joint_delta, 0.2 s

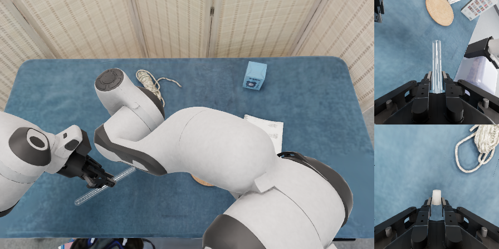R joints 22 45 22 -91 -21 130 -23, 529 198 68, -1 -2 -100, 51 -86 1, 18. L joints 7 -1 11 -149 -36 120 46, 350 250 132, -17 -59 -79, -68 -51 52, 19. Camera 226 0 867, 40 4 -92, 7 -100 -1

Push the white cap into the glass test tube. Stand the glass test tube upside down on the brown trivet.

R441514561504444500202482 L504570503551467423468481
